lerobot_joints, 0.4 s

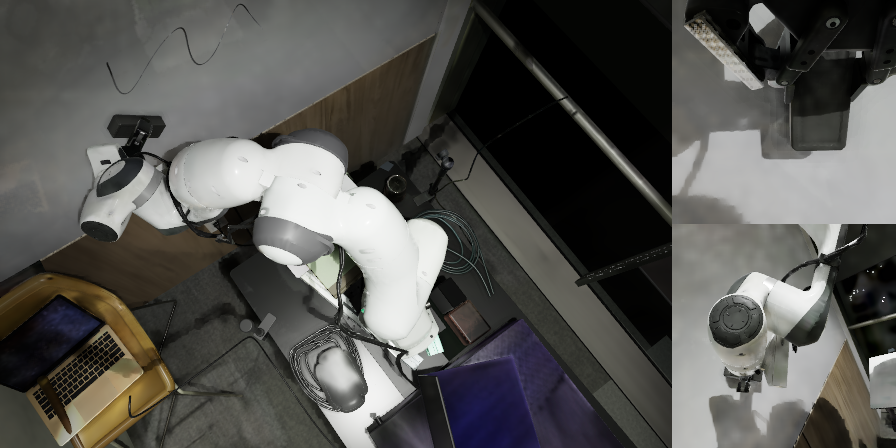R joints 30 25 10 -105 -84 119 72, 662 294 289, 77 -46 -45, -2 -72 69, 49. Camera -71 216 1308, 25 -17 -95, -56 -83 0
{"j1.pos": 30.1, "j2.pos": 25.2, "j3.pos": 9.6, "j4.pos": -105.2, "j5.pos": -84.3, "j6.pos": 119.0, "j7.pos": 72.1, "grip.pos": 55}

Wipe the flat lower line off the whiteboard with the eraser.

{"j1.pos": 30.4, "j2.pos": 24.8, "j3.pos": 10.2, "j4.pos": -104.9, "j5.pos": -82.9, "j6.pos": 118.3, "j7.pos": 69.7, "grip.pos": 10}
